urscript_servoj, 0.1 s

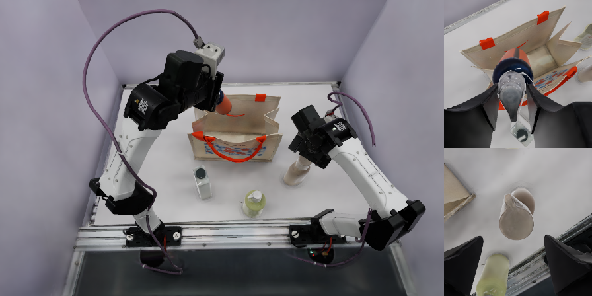R joints 26 71 78 -80 27 61, 223 -247 223, 41 -30 -86, -61 -79 -1, 78. L joints -43 96 140 -74 -12 -7, 303 76 448, 77 -42 -48, -48 -88 0, 33. Camera -167 50 963, 50 0 -87, -1 -100 0
servoj([0.4553, 1.2459, 1.3584, -1.3989, 0.4657, 1.0580]) # right
rq_move(25) # right
servoj([-0.7536, 1.6783, 2.4415, -1.2853, -0.2171, -0.1172]) # left
rq_move(158) # left

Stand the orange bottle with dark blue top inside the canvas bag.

servoj([0.4589, 1.2509, 1.3574, -1.4149, 0.5007, 1.0725]) # right
rq_move(28) # right
servoj([-0.7534, 1.6785, 2.4429, -1.2974, -0.2226, -0.1234]) # left
rq_move(255) # left
